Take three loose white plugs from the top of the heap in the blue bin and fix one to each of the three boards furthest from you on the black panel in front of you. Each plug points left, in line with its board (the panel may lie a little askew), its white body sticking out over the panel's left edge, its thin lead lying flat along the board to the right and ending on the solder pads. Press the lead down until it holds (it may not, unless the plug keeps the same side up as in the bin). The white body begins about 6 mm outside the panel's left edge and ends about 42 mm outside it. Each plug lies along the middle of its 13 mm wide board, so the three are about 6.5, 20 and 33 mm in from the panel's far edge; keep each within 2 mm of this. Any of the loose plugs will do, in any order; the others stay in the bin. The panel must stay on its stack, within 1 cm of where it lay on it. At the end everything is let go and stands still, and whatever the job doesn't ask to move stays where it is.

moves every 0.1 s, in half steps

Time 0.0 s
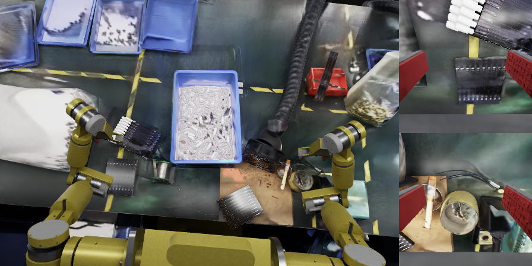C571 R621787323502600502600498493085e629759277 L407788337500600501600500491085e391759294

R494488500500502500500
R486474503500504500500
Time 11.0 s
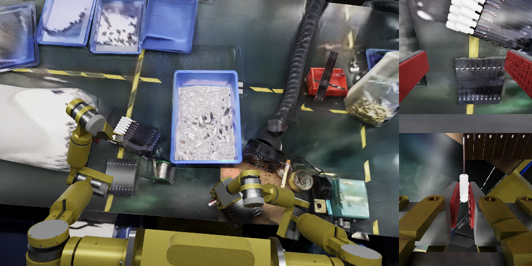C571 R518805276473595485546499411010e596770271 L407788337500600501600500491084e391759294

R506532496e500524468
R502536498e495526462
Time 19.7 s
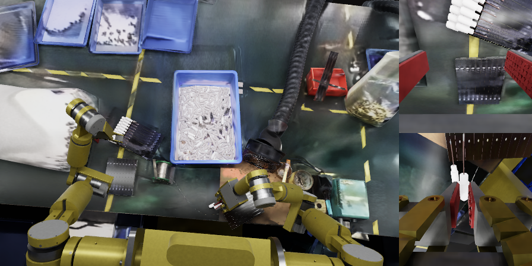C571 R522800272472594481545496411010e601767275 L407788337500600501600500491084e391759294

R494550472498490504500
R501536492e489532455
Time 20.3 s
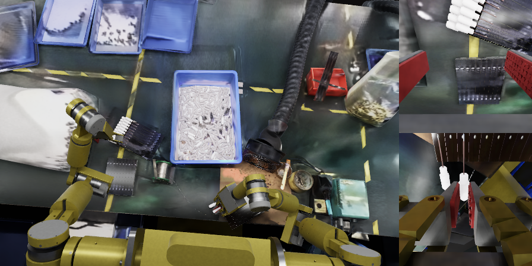C571 R522806270472594481547496412010e599773267 L407788337500600501600500491084e391759294

hold
hold
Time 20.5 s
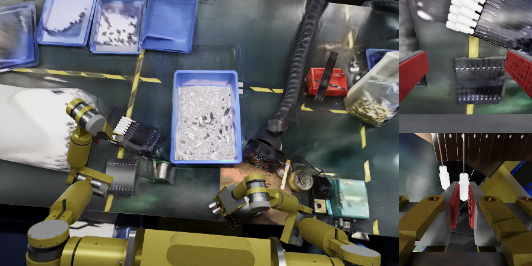C571 R522806269472594480547496412010e599773266 L407788337500600501600500491084e391759294

hold
R498508498
R496516498
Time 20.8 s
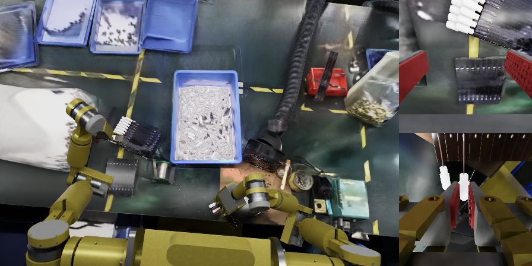C571 R522807270472594481547496412010e599773266 L407788337500600501600500491084e391759294

R496524498
R500530500e490520465
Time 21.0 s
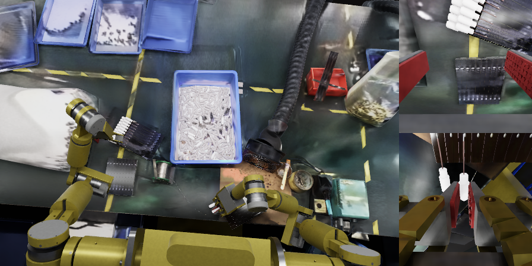C571 R521810270472594481547496412010e599775264 L407788337500600501600500491084e391759294

R500524500e483520461
R498514496
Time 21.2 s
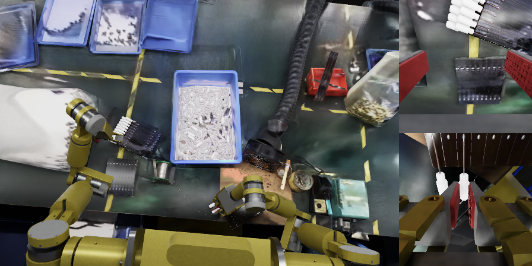C571 R521812269472594480547496412010e598777260 L407788337500600501600500491084e391759294

R500508498498500500509
R500502500500500500509
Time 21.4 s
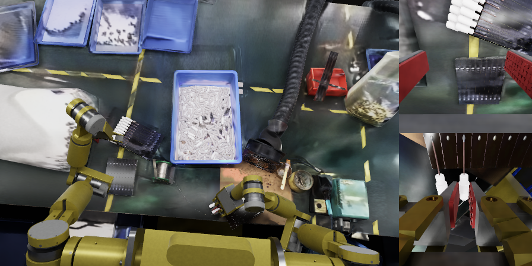C571 R521813269472594480547496412012e598777260 L407788337500600501600500491084e391759294

R500500500500500500507e485506485
Re485506485
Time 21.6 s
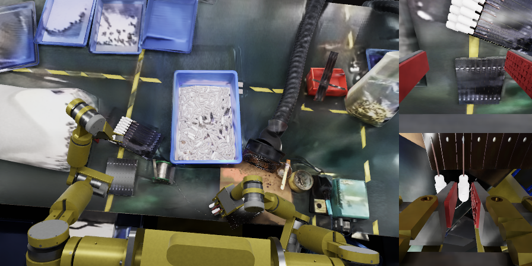C571 R521813269472594480547496412017e597777259 L407788337500600501600500491084e391759294

hold
hold
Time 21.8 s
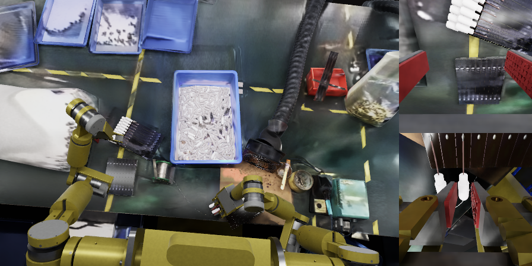C571 R521813269472594480547495412017e597778258 L407788337500600501600500491084e391759294

hold
R502486502
R502474502
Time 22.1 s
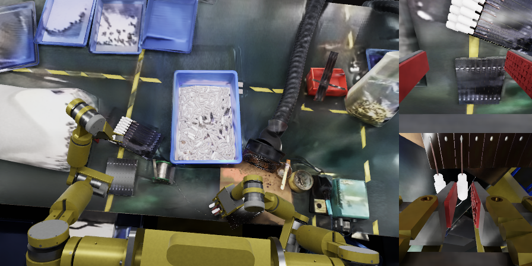C571 R522812269472594480547495412017e596777259 L407788337500600501600500491084e391759294

R517470511504498500491
R533470520508498497491
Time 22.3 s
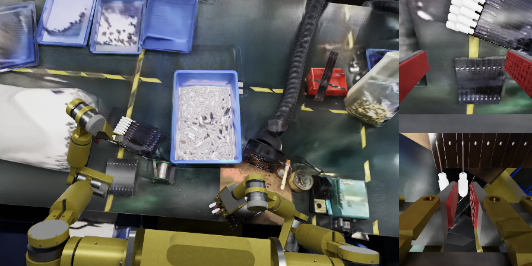C571 R524808271473594481548496412010e593777258 L407788337500600501600500491084e391759294

R531488520508500497486e419516429
R523506514506500502495e362522365
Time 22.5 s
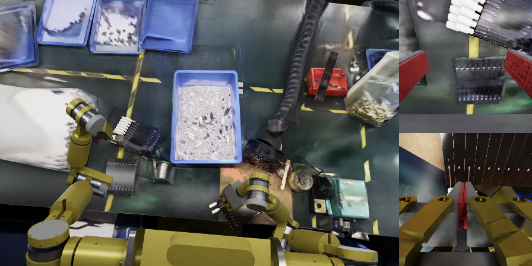C571 R528807275475596486550500413000e587778253 L407788337500600501600500491084e391759294

R498512496498506506500e445510430
R497524492e521510491
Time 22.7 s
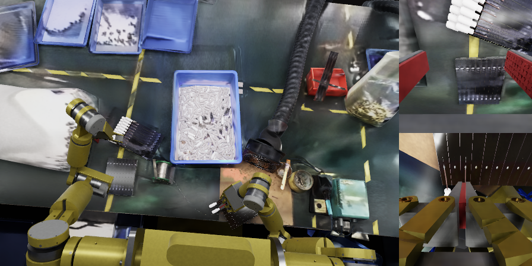C571 R528809273473595485548499412000e579780243 L407788337500600501600500491084e391759294

R502522498e541510513
R506516500
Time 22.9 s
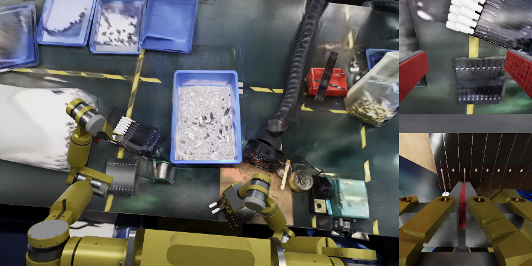C571 R528811273473595485547499412000e583781244 L407788337500600501600500491084e391759294

R502506498
hold
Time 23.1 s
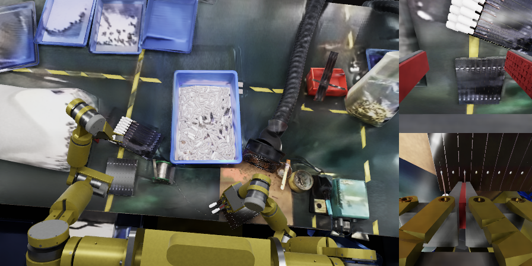C571 R529812273473595485548500412000e584781244 L407788337500600501600500491084e391759294

Re504500506
Re504500506
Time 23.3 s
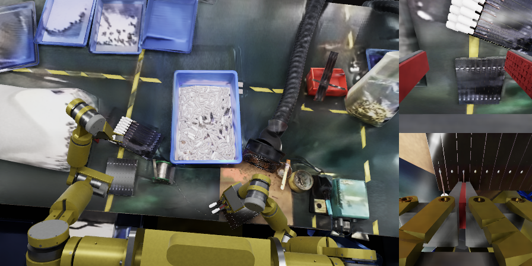C571 R528812273473595484548499412000e584781244 L407788337500600501600500491084e391759294

hold
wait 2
R500486500
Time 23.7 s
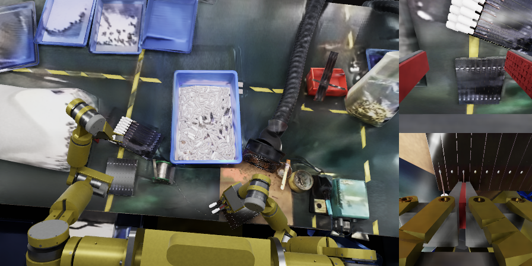C571 R529812273473595485548499412000e583780244 L407788337500600501600500491084e391759294

R500472500
R493442515500496500514e469474546
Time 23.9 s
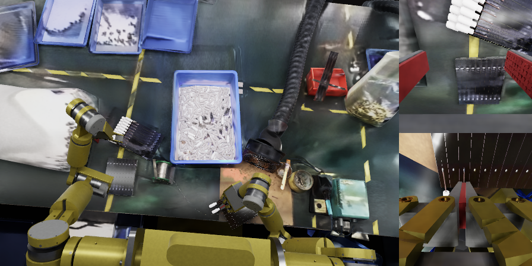C571 R528807273474595484549499413000e578778245 L407788337500600501600500491084e391759294

R490418527500494500508e508460610
R489428567504484498514
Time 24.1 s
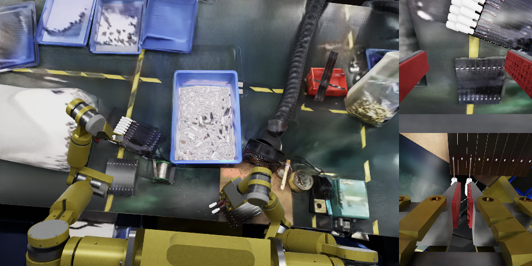C571 R527799277475595483552498415008e579774256 L407788337500600501600500491084e391759294

R480444594504476498506
R470448612502472498516e523406635
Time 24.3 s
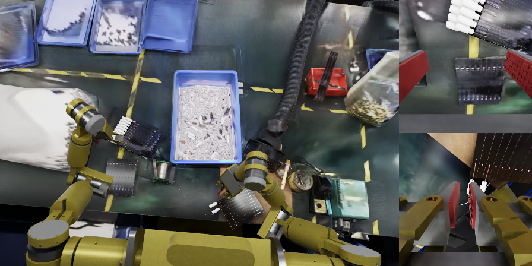C571 R524794288477595481561499420014e580766270 L407788337500600501600500491084e391759294

R468452624504468496512e525386635
R473454630506468496519
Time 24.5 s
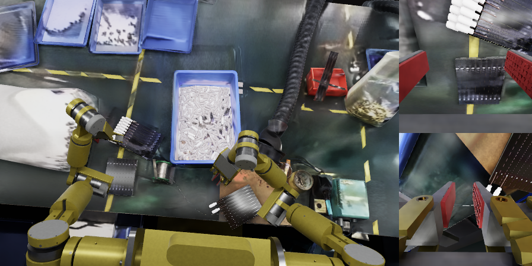C571 R521789301480596479571499429024e582753283 L407788337500600501600500491084e391759294

R471454630504470496512
R489470625502472494511e512350585
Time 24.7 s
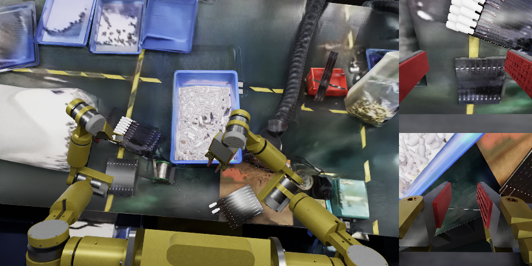C571 R517785314483596478579499438033e582738293 L407788337500600501600500491084e391759294

R507476630504472496505e511340567
R517502599504480498500
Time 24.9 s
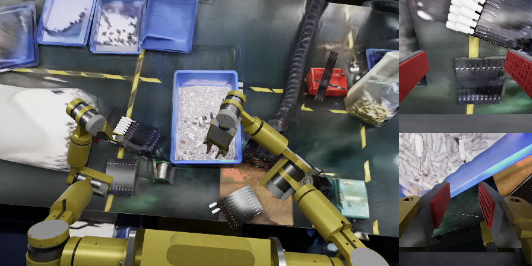C571 R518784327486596477585499447035e583723299 L407788337500600501600500491084e391759294

R523524569504486496500
R512558529502492498500
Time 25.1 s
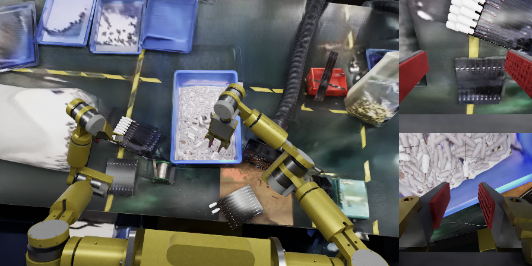C571 R520788333488597478587499451035e582719300 L407788337500600501600500491084e391759294

R508584505
R506580494
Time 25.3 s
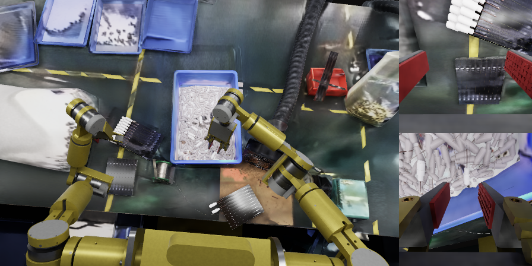C571 R520797333488597478588499452035e583722300 L407788337500600501600500491084e391759294

R504558496
R502534498
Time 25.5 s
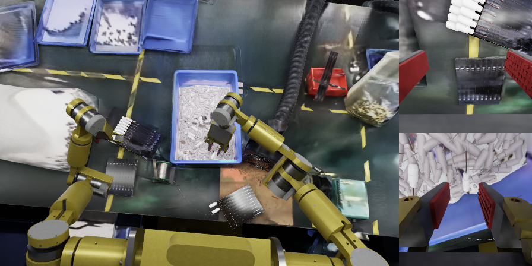C571 R520801333488597478588500452035e583725299 L407788337500600501600500491084e391759294

R502518498
R500506500
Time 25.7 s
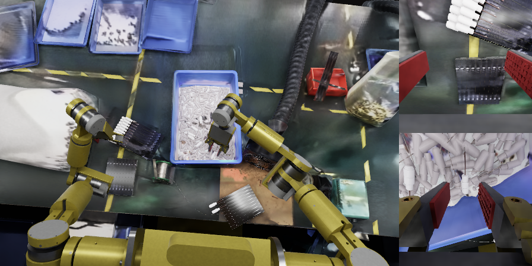C571 R520803333488597478588499452035e583725299 L407788337500600501600500491084e391759294

hold
hold
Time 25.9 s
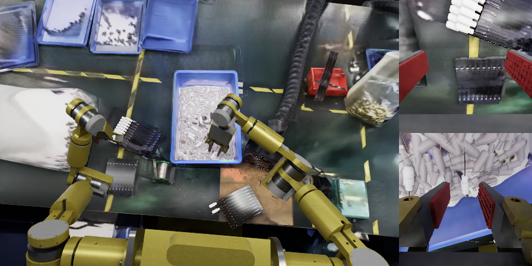C571 R520803333489597478588499452035e583726299 L407788337500600501600500491084e391759294

hold
hold
R498512494500496500491
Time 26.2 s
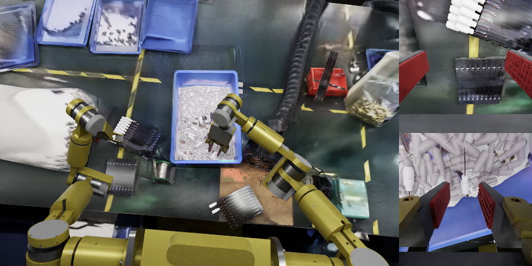C571 R520803333489597478588499452035e583726299 L407788337500600501600500491084e391759294

R497524488500492500491
R497532490498494500491
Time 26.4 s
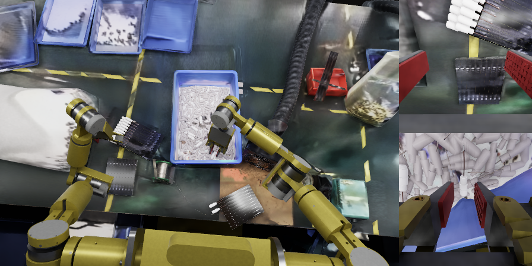C571 R520807332489597477589499455025e583727298 L407788337500600501600500491084e391759294

R498532496
R500524498
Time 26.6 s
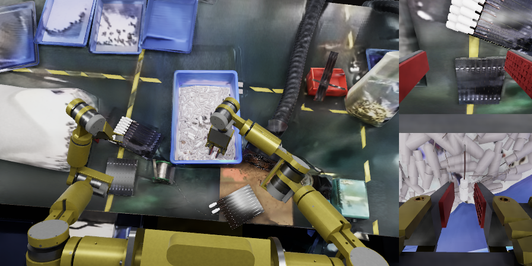C571 R520810331489597477589499455024e582728298 L407788337500600501600500491084e391759294

R500514498
R500506500500498500492
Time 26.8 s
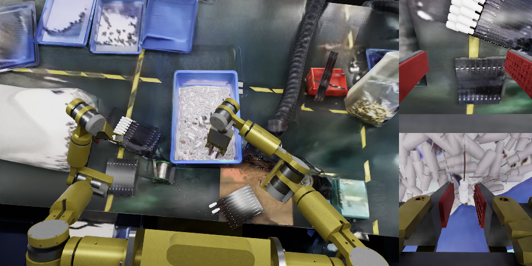C571 R520811331489597477589499455024e582728298 L407788337500600501600500491084e391759294

R500502500500498500492
R500502500500500500487
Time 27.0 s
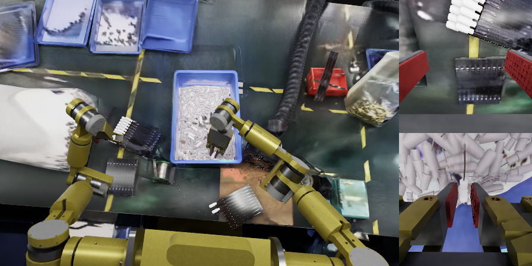C571 R520810331490597477590499456015e582728298 L407788337500600501600500491084e391759294

R500502500502500500493
hold
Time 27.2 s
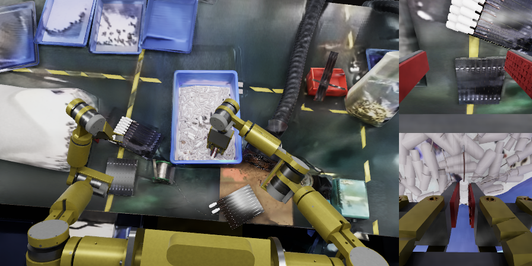C571 R520810331489597477590499456010e582729298 L407788337500600501600500491084e391759294

hold
hold
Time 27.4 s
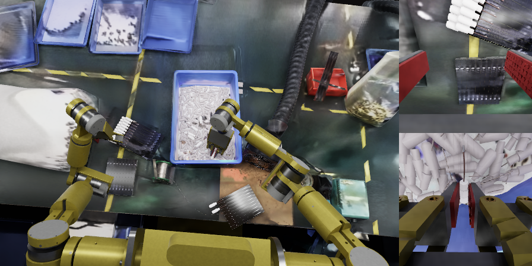C571 R520810331489597477590500456010e583729298 L407788337500600501600500491084e391759294

hold
R500486502
R500472502
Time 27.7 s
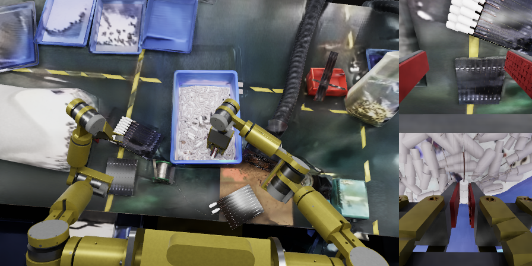C571 R520809331489597477590499456010e583728298 L407788337500600501600500491084e391759294

R498438504
R497410508
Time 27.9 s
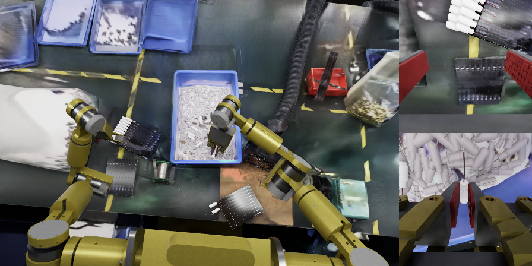C571 R520802332490597477590499456010e583725299 L407788337500600501600500491084e391759294

R494404504
R492402495500504500500
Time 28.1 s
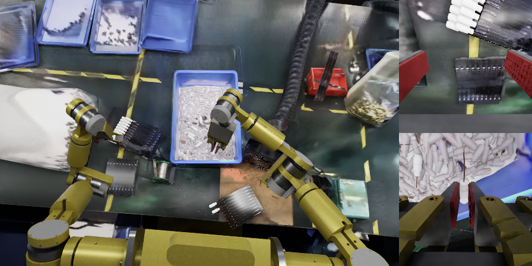C571 R520791331490597477589499455010e582721300 L407788337500600501600500491084e391759294

R481438461500514500500
R473466430500520500500
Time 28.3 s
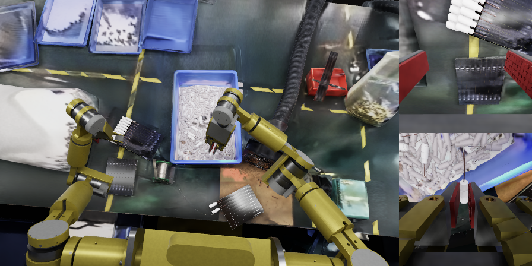C571 R517784326488597478586499448010e584721300 L407788337500600501600500491084e391759294

R485500395498526502500e545576489
R493518374498532502500e553598478
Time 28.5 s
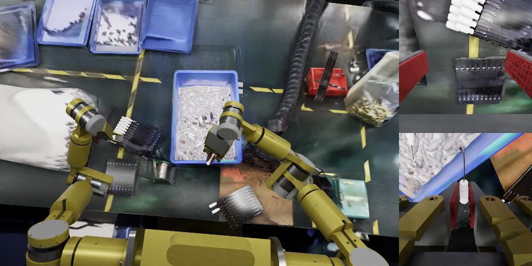C571 R515785314485597479579499438010e588730299 L407788337500600501600500491084e391759294

R513530373498534502500
R521534372498536502500
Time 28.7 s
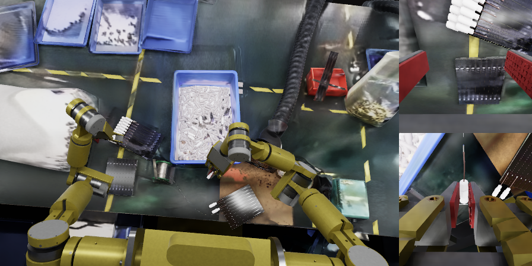C571 R516787304482596481572499430010e592739296 L407788337500600501600500491084e391759294

R526536376498534500500
R520532378500532504500
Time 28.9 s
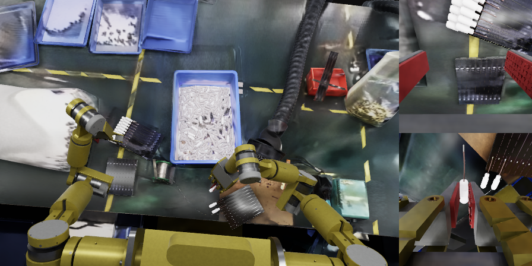C571 R518790290479596483561499421010e596749291 L407788337500600501600500491084e391759294

R517548401498526502500e500602418
R511558423498520500500e449626365
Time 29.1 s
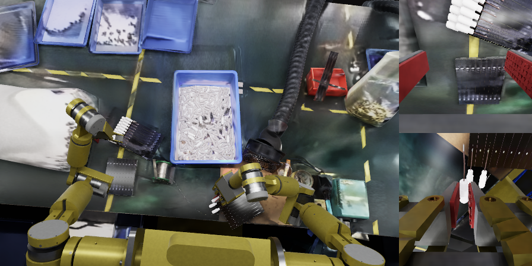C571 R522797279478597486550499413010e596762279 L407788337500600501600500491084e391759294

R499556452498512502500
R492548474
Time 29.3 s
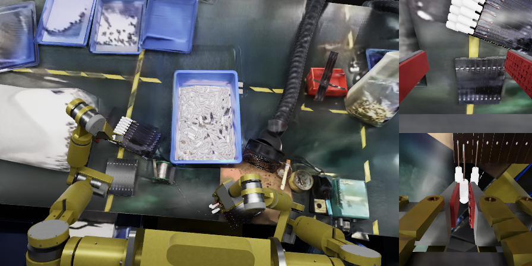C571 R521803274476596487548500412010e591771267 L407788337500600501600500491084e391759294

R499532492
R502516496
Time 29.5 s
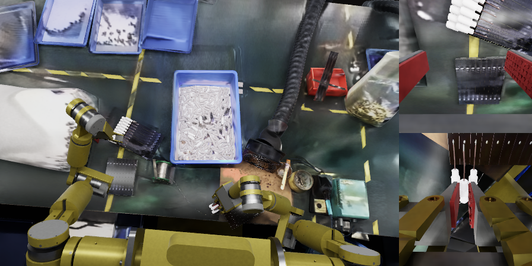C571 R521806273476596486548499412010e591773264 L407788337500600501600500491084e391759294

R500506500
hold
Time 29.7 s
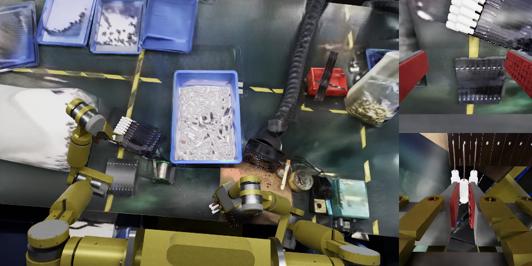C571 R521806273476596486548499412010e591774264 L407788337500600501600500491084e391759294

hold
hold
R500512498
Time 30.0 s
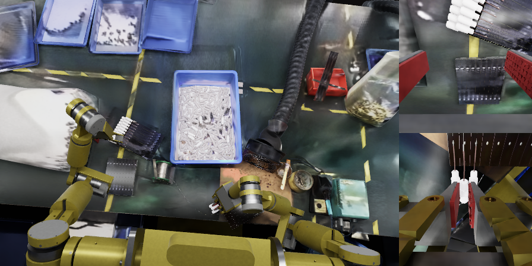C571 R521807273476596486548499412010e591774263 L407788337500600501600500491084e391759294

R500522498
R500520496
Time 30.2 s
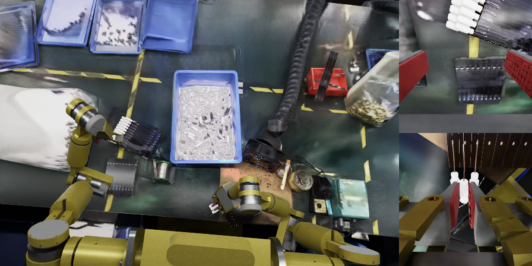C571 R521809273476596486548499412010e592775262 L407788337500600501600500491084e391759294

R500516498
R500510500498500500507
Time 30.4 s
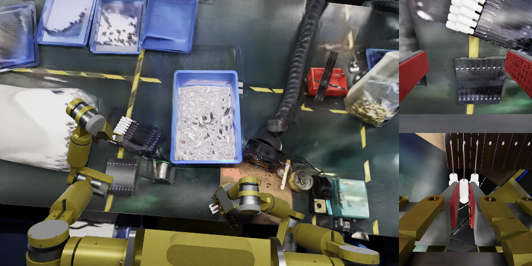C571 R521810273476596486548499412011e592776260 L407788337500600501600500491084e391759294

R500504500498500500507
R500500500500500500505
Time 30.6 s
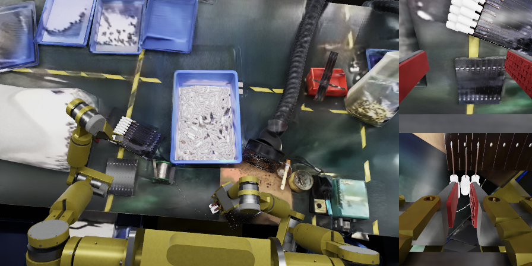C571 R521811273476596486548499412015e592776260 L407788337500600501600500491084e391759294

hold
hold
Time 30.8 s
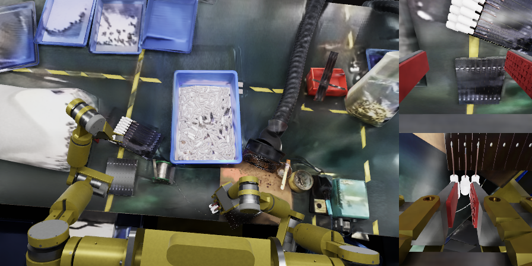C571 R521811273476596486548499412015e592776260 L407788337500600501600500491084e391759294

hold
R502488500
R502476502
